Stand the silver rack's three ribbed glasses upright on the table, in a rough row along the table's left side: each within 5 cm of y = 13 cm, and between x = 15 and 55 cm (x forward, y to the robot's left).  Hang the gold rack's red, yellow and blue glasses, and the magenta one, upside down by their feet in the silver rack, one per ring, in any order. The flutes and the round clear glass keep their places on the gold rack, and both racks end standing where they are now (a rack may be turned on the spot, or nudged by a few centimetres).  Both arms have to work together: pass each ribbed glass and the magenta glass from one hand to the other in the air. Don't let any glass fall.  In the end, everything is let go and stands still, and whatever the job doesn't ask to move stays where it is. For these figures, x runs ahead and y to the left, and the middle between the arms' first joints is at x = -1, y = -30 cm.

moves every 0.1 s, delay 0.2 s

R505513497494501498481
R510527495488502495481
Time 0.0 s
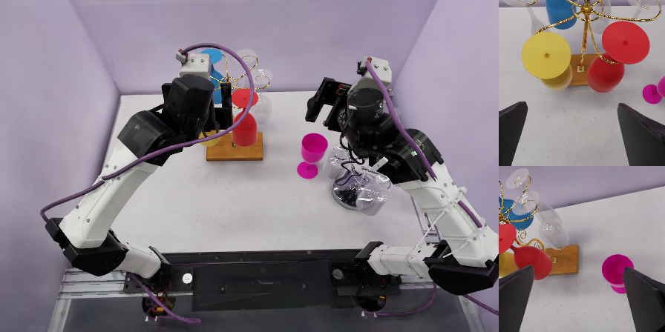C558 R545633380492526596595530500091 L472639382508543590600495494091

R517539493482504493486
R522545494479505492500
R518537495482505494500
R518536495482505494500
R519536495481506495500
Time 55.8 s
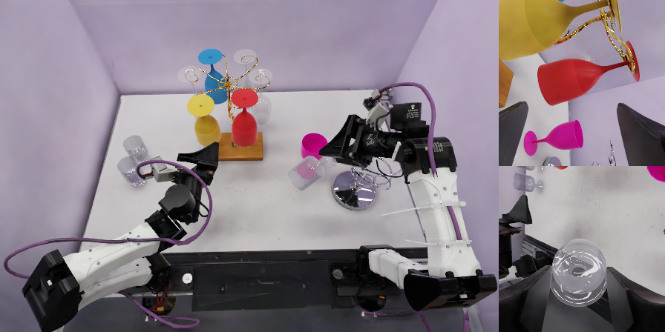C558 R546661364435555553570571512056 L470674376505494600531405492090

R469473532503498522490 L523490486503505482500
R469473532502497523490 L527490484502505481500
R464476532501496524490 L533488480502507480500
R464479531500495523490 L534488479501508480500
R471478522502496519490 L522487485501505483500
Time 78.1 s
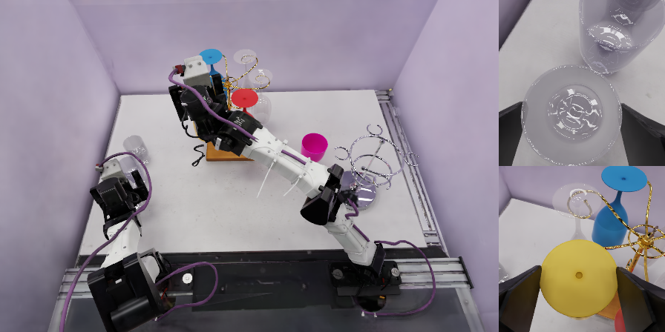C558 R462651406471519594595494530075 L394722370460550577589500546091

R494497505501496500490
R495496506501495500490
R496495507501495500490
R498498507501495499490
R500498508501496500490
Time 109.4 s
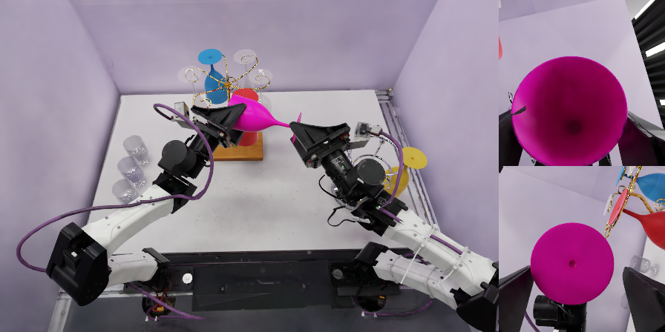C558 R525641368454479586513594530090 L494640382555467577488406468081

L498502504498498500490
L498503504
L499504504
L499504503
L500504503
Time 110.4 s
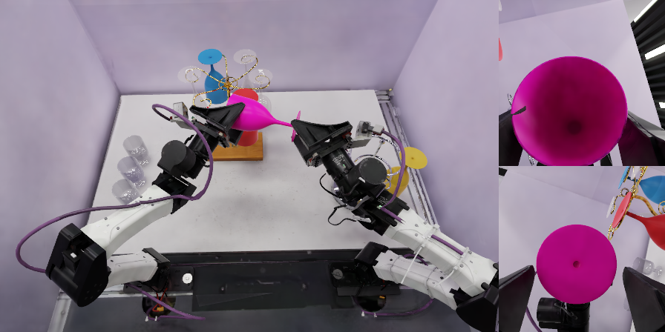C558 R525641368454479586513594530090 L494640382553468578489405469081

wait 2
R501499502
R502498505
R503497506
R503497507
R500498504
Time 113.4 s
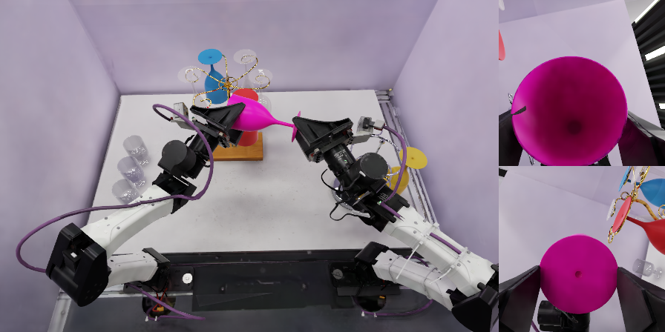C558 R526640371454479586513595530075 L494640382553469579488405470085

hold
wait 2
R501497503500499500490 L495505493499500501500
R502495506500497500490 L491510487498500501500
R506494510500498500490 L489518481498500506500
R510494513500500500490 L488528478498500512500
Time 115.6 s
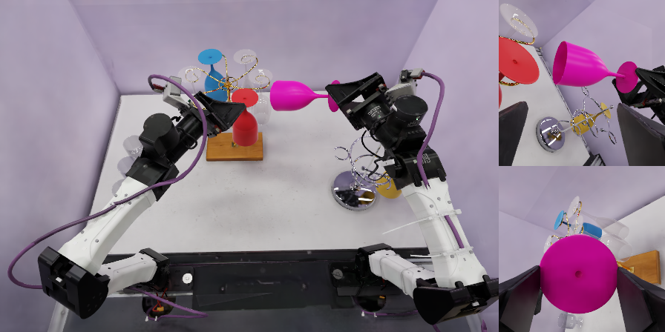C558 R552637390469512594560579510075 L488638385562491578550428452091

R525531517489499472490 L497515511502503528500
R528531518488499472490 L497515510502504528500
R530531519488498473490 L497516510502504528500
R531530519488497473490 L497517510502505527500
R524524512491497479490 L498518506500504521500
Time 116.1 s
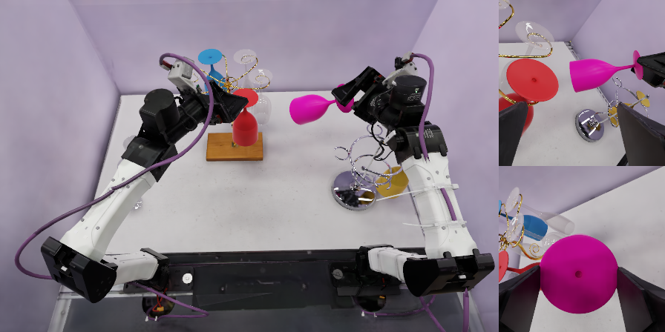C558 R562647399478534591582558499075 L488637391564504577567450446091

R524523511491497481490 L498518506499504519500
R526523512491498481490 L498516506499504519500
R526518513492499483490 L498512505500504516500
R528524515491500483490 L499511506500504516500
R528528514489500483490 L500513506500505517500
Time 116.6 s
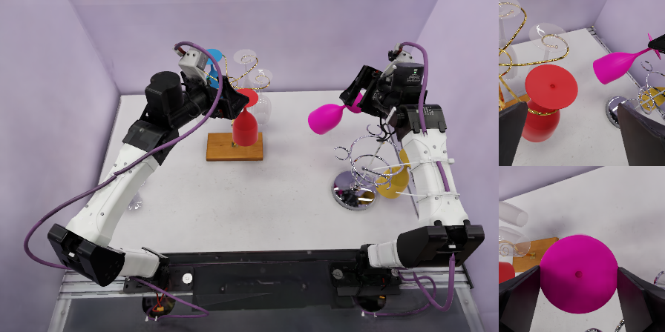C558 R571655405484548586592540495075 L488638395565514575574467442091

R526524511491501484490 L500511506499504515500
R528525510490501484490 L502513507499505516500
R527525506490501484490 L502516505499505516500
R526521505491501486490 L503515504499505515500
R526519501491501487490 L504516502498505513500
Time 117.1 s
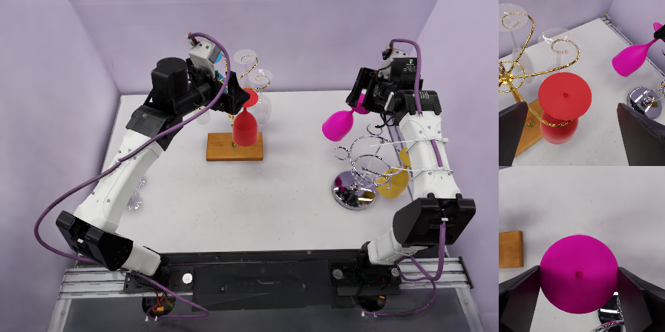C558 R580666412493561579597522492075 L489638400564522574577484438091

R524515498492501488490 L503516500498504512500
R522510496494501489490 L503514499497504510500
R519507496495501490490 L503513498497503509500
R515505497496501492490 L504511497497503507500
R514505497496501493490 L504512496497503506500
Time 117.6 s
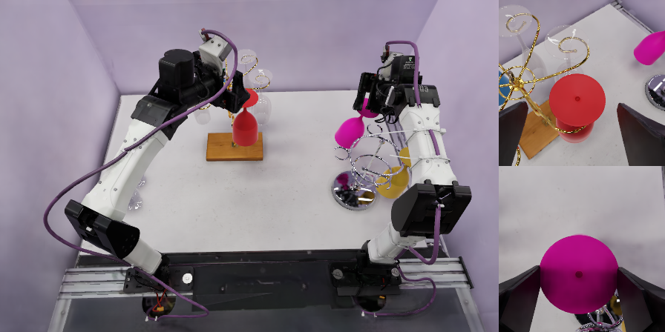C558 R587672412500568573599511490075 L489640403563528572576495435091

R514505496496501493490 L503512496497502505500
R515504495496501493490 L503511496497502505500
R515504495496501493490 L503510496497502505500
R513503496496501494490 L503509496497502505500
R510502496497501495490 L502509495496501504500
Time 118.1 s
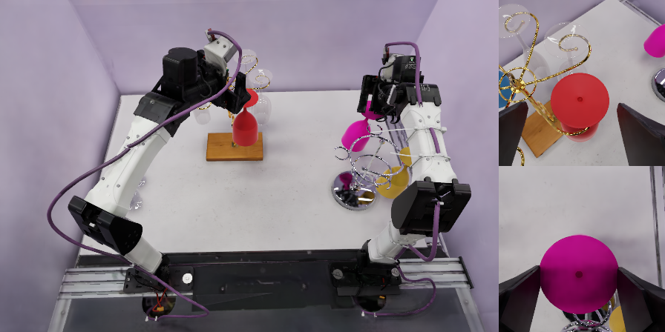C558 R590673412504570571599505490075 L490641404563530571575500433091

R507502497497501496490 L502508494496501503500
R506501497498501497490 L502508494496501502500
R505501498498501497490 L502508494496501502500
R505501498499501497490 L501507495496500501500
R505501498 L501505497
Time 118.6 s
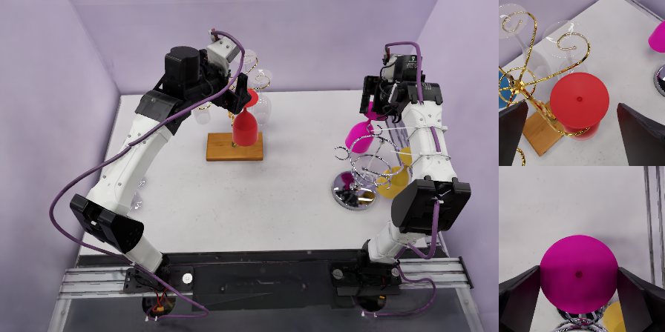C558 R591674411505571570599503490075 L490642404564532570574501433091

R503501499 L500502499
R502500499
hold
hold
hold
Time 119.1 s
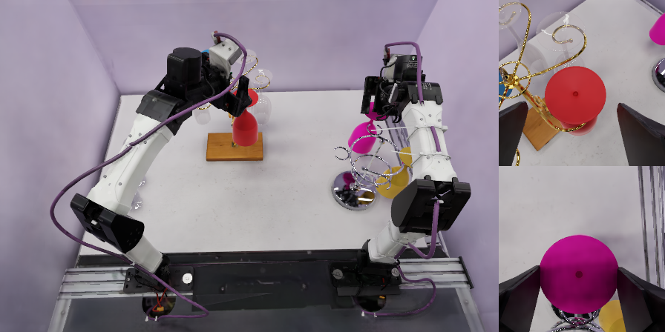C558 R593674411508572569599500489075 L490644403563535569574500432091

hold
R499498492502500500490 L504502504
R499496485503500499490 L507505508501500498500
R499497480 L510510510
R498496479503500499490 L513513511
R497496481 L512516509500500499500
R497500482501500500490 L510519509
R496502484 L507519508
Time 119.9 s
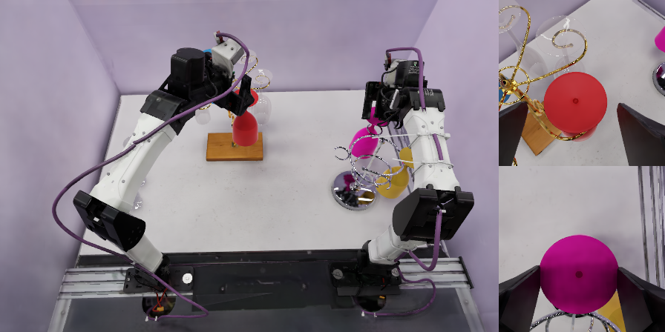C558 R593674405508572569599500489075 L493646405564534569574500432091

R496502485501499500490 L505518507
R497507487 L505515505
R497511490 L505512504
R498511495 L505511504
R498509499 L504511504
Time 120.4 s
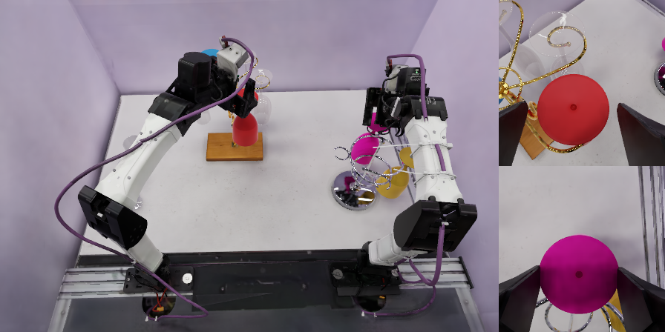C558 R592675400508572569599499489075 L494649406563535569574499433091

R499507501 L503512504
R499505501503500500490 L503513504
R499505502503500500490 L504514504499501501500
R499504501503500500490 L503514503
R499503501503500500490 L503512503
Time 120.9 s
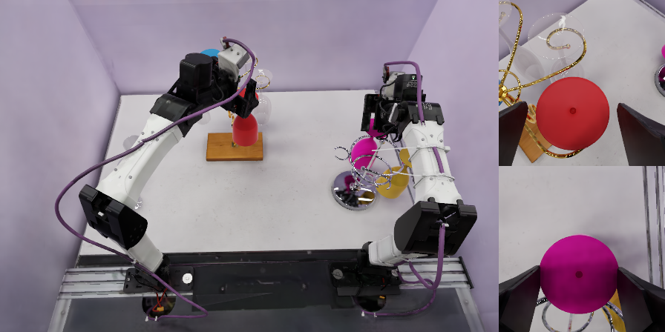C558 R592679399508573567599499489075 L495650407564534569574499433091

R499501500503500500490 L502510502
R499499500503500500490 L502508501
L502509502
L502508502
L501508501
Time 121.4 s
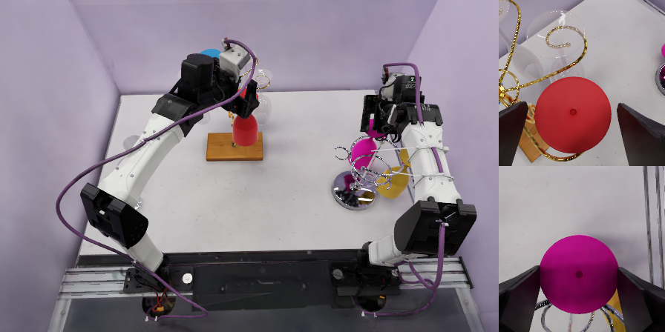C558 R592680400508573568599499489075 L495651408563535569574499433091

L501505501
L501502500
hold
hold
hold
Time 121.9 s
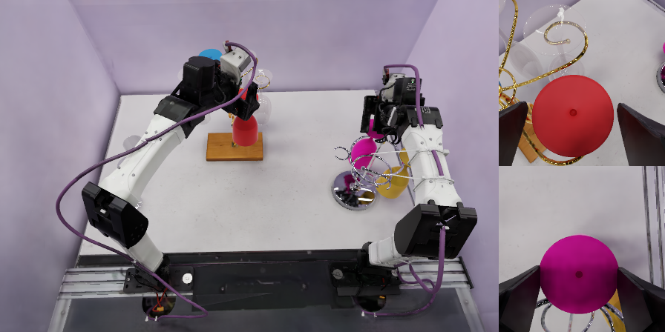C558 R592680399508572569599499489075 L496653408563536569574499432091

hold
hold
hold
R499501500500500501516 L499500500500500500460
R499501500500500500516 L499500500500500500460
R499501500500500500516 L499500500500500500460
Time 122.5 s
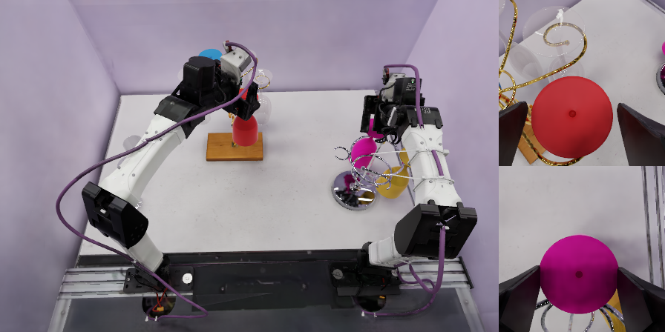C558 R592680399508571570599499489075 L496653408564535569574499432085

L499500500500500500460
L499500499500500500460
L499500500500500500460
hold
R500497497497500501500 L496490498501500499490
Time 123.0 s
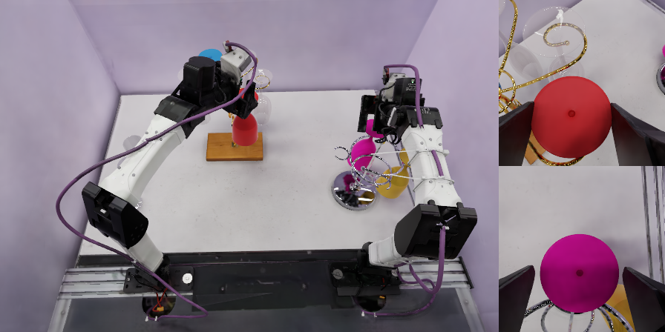C558 R592680400508571570599499489090 L496653408564535569574499432075

R500492494496500501500 L493480497502501497490
R499488491494500501500 L495477490501502497490
R498484489494500501500 L498474482500503497490
R498479490496500501500 L499473480500503497490
R499477491497500501500 L500471479501504497490
R506474487499501500500 L498472483501503497490
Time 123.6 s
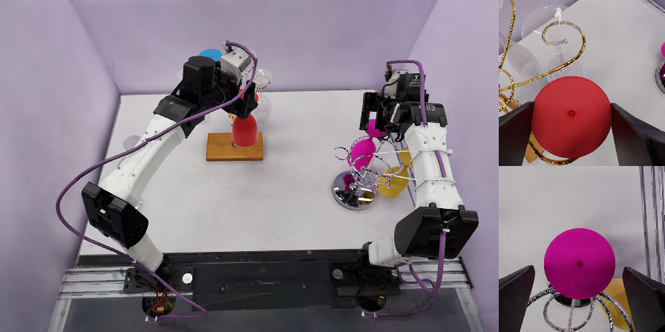C558 R592674397508572569599499489090 L495653407564537568573499432075

R514471483501502500500 L497473486502503497490
R523474478503505500500 L495475488502502497490
R528472473505506499500 L493476490502502497490
R528468472507506499500 L492475491503502497490
R518474479506502499500 L494474491503502497490
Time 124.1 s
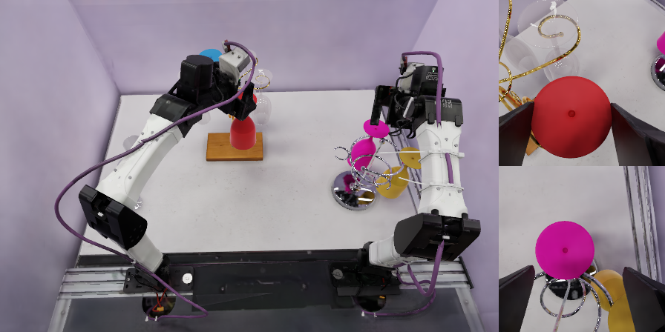C558 R599665392514569571598500481090 L495653404564539566572497431075

R518476481505503498500 L492473492504501496490
R519479480505503498500 L491472493504501497490
R525476477506505498500 L490472493505501497490
R521477480506504498500 L492474494504501497490
R516477481506503497500 L492475494504501497490
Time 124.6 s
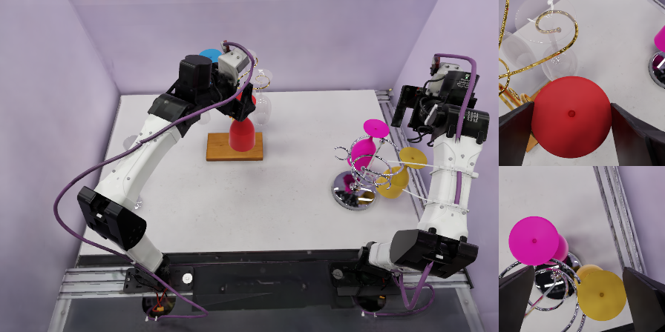C558 R608658385522563574596500472090 L494652403565540565572497431075

R512480485505501498500 L492476495504501496490
R512482486504501498500 L492475495504501496490
R513483487504502498500 L492475495504501496490
R508485490503500498500 L494476495504501496490
R503488493502499498500 L495477494504501497490
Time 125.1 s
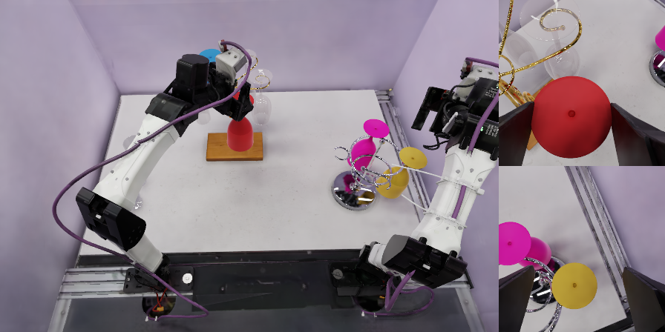C558 R618651377532557576592500461090 L493652404565540565572497431075

R502488495502498498500 L494477495503501497490
R502489495502498499500 L494478496503501497490
R503488494502499499500 L494478498503501497490
R503488494503499498500 L495482499503501497490
R502488495502499498500 L496485499502501497490
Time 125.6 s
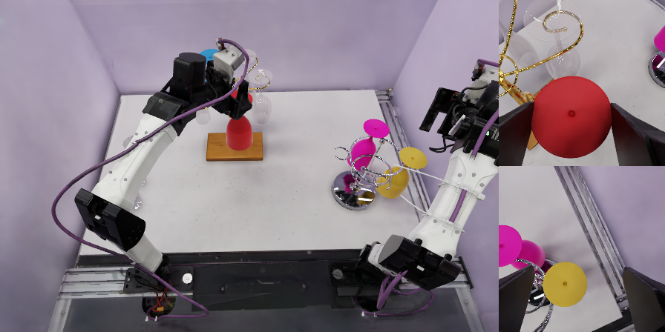C558 R621650375534555576591500459090 L492650404565539565572496431075

R502488495502498498500 L496486500502501498490
R501491498 L496486500502500498490
R499492500501497499500 L496486500502500498490
R497493501501497499500 L497488499
R497493501501497499500 L498488499
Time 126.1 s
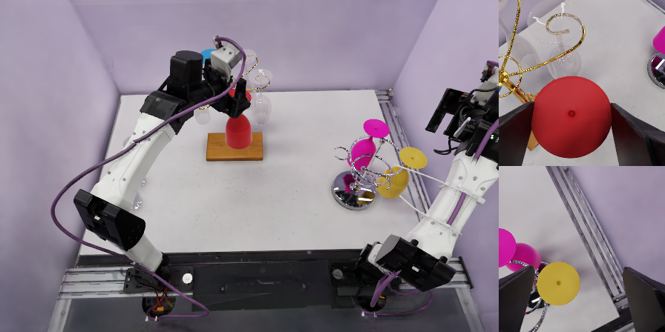C558 R623648372537553576590500456090 L491649404566538565572496430075

R497493501501497499500 L498488499
R497493501501497499500 L498488499
R498494501 L498489499
R499497501 L499493499
L500497499
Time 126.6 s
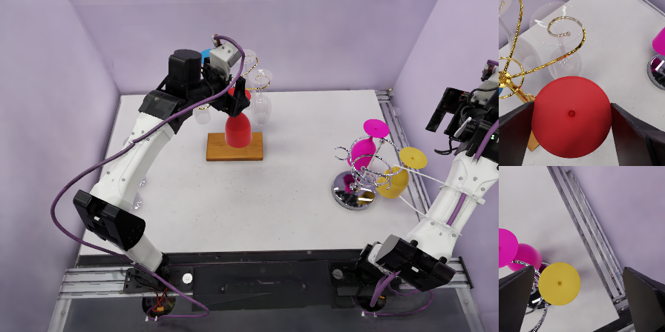C558 R622646373536551578591500458090 L491647404566537566572496430075

R500504500 L500498499
R501504500
R501503501
R502503501
R501502501
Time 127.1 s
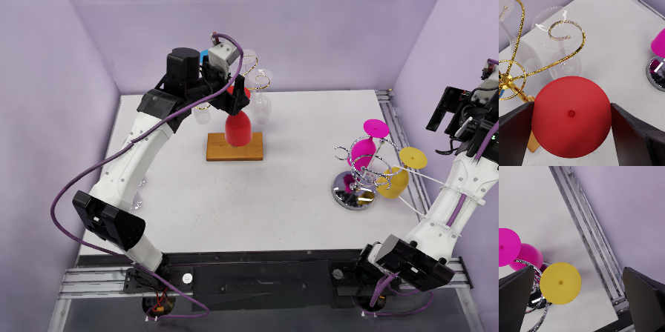C558 R622645372535551578591500459090 L491646404566536565571496430075

hold
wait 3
L496500501501500500490
L492500503502501499490
L492499510
L494499516502500498490
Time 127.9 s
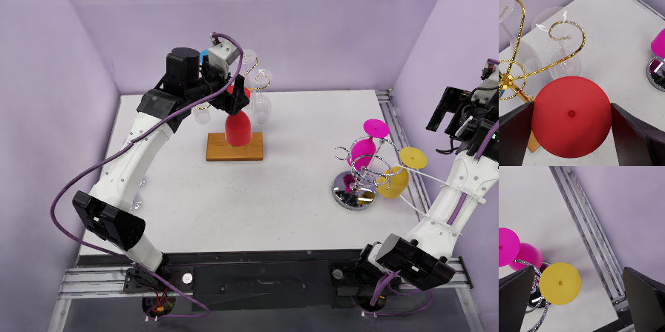C558 R622646373535552578591500459090 L490646404566536566571496430075

L499506518499500500490
L501512519496501501490
L504514523495500502490
L505518524494500504490
L510519522493500505490
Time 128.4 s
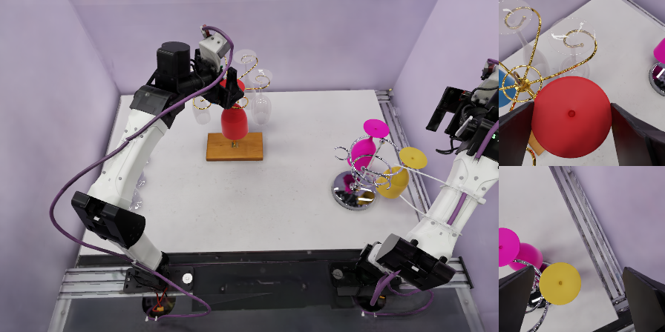C558 R622646373535552578591500459090 L487642408566533567572495431075

L513519519494499506490
L515519515494499506490
L515519513494499506490
L518518512495499506490
L520518511495499506490
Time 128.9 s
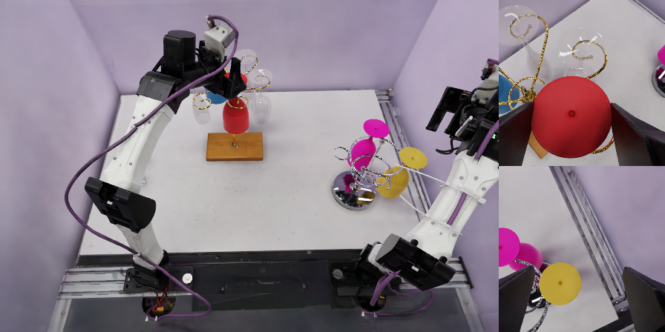C558 R622646373535552578591500459090 L489643413566537566572494431075

L521519507494498506490
L522519504494498506490
L524516500496498505490
L526513498499498504490
L527512490500500503490
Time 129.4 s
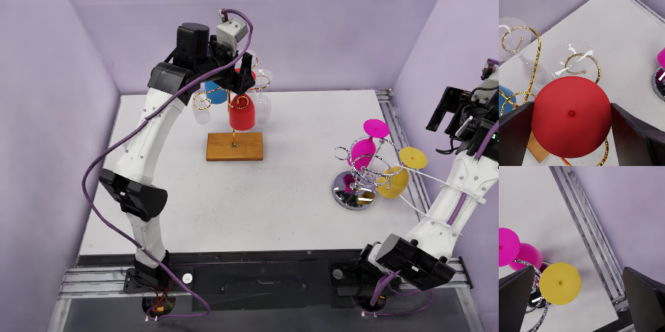C558 R622646373535552578591500459090 L495641415565539565572496431075

L528510483501502501490
L532511475501504500490
L533510471501505500490
L531503473502505499490
L533502474502506499490
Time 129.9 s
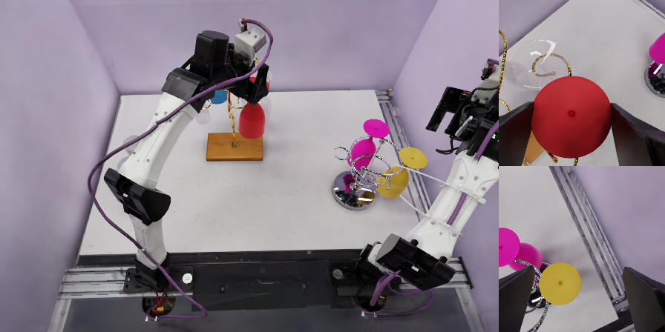C558 R622646373535552578591500459090 L505645407566543561568498427075

L534508475500507499490
L537513473499507500490
L531514478498506500490
L531513477498506500490
L531512476499506500490
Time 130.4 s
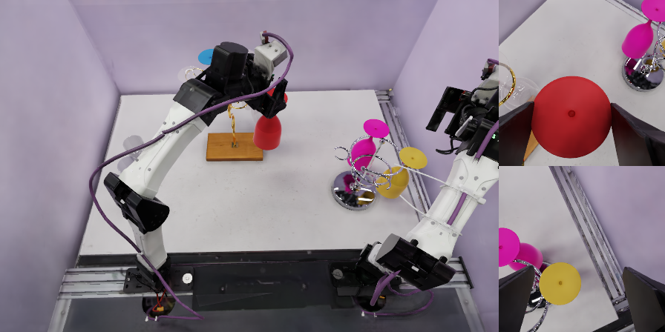C558 R622646373535552578591500459090 L518645396574541553559499419075

L536513471499507500490
L532514475498506500490
L531514474498506500490
L531515476498506500490
L535518472498507500490
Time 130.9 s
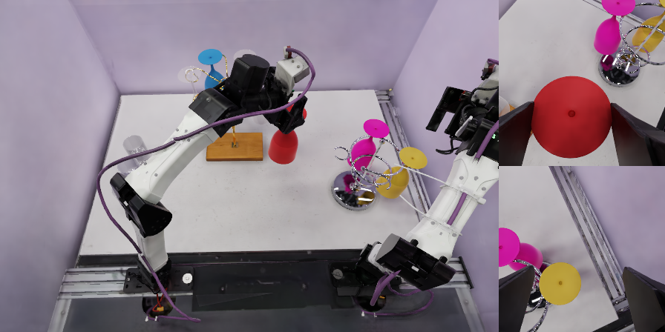C558 R622646373535552578591500459090 L528647386579542545551498414075

L532517475498506500490
L534520475497507500490
L534521476497507501490
L539524472497508501490
L536526476496507502490
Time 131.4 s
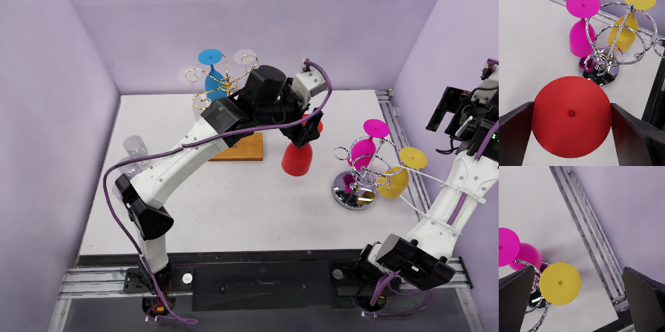C558 R622646373535552578591500459090 L536647376583541537542497409075

L539528475496507501490
L539528476496507501490
L543526472497508500490
L539525475497507500490
L540526474497508500490
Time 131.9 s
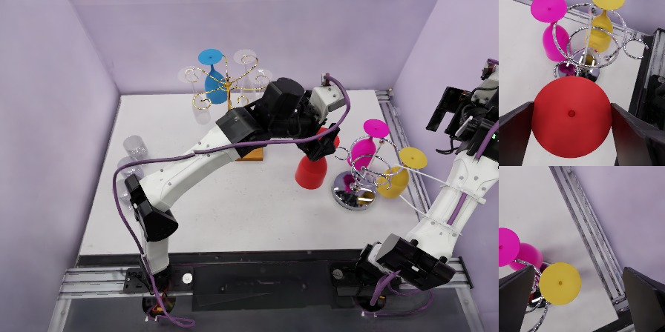C558 R622646373535552578591500459090 L546650366587541528533495406075

L540525475497508500490
L544524471497509499490
L539521473497508499490
L540520472497508498490
L540517472498508497490
